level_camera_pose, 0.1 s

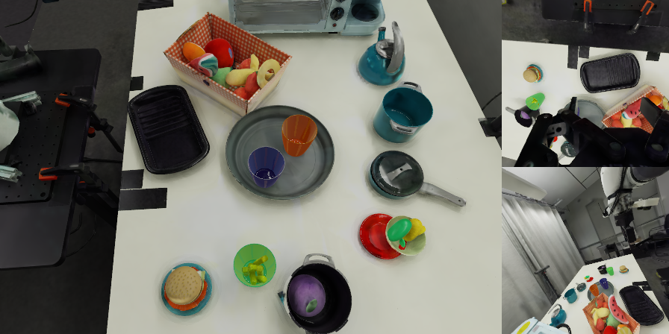R -274 300 442, 7 98 -19, -15 19 97, 88. Camera 692, 0 89 45, 100 0 0
R431575361507598481485519597088

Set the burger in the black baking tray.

R435580353506598482491519598088
